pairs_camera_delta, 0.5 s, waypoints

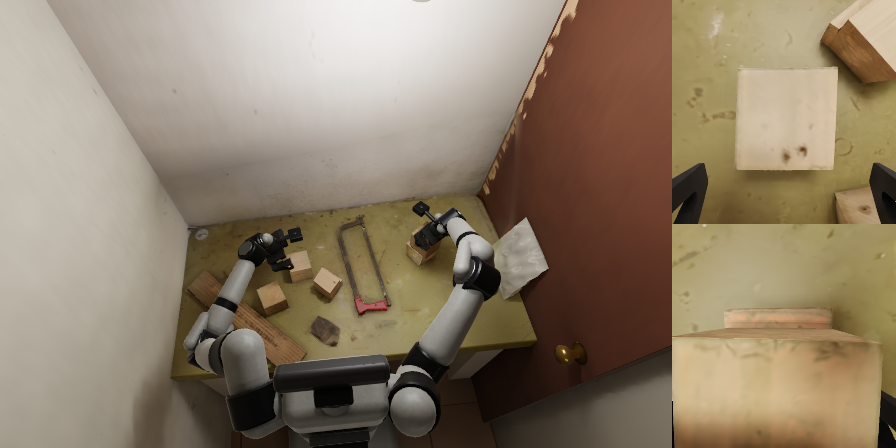R 318 45 1360, -20 30 93, 77 -54 34, 88. L -166 111 1333, 44 39 81, 28 80 -54, 89. Camera 1304, -3 -55 -84

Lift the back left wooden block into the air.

R: position x=+6 y=-13 z=-40 rotation rx=-0.1 ry=+0.1 rz=+0.1 grip=+2 | L: position x=+7 y=+22 z=+38 rotation rx=+0.0 ry=-0.4 rz=+0.5
